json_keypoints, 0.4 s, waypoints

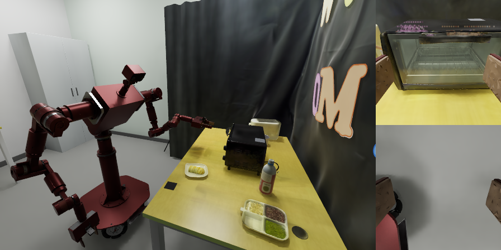R 321 -412 -319, 12 -1 -99, 2 -100 1, 74. L 763 384 212, 98 13 -14, 13 -99 0, 74. Base. Camera 1146 -738 641, -44 83 -34, 89 46 0
{"right": {"points": [306.4, -411.0, -200.0, 319.4, -365.1, -319.7, 321.6, -459.0, -318.6]}, "left": {"points": [645.3, 367.8, 228.4, 769.3, 337.2, 211.6, 756.7, 430.3, 211.9]}, "base": [0.0, 0.0, 0.000]}

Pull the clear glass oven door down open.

{"left": {"points": [645.2, 367.8, 228.3, 769.3, 337.3, 211.7, 756.7, 430.4, 212.1]}, "base": [5.3, -5.0, -0.006]}
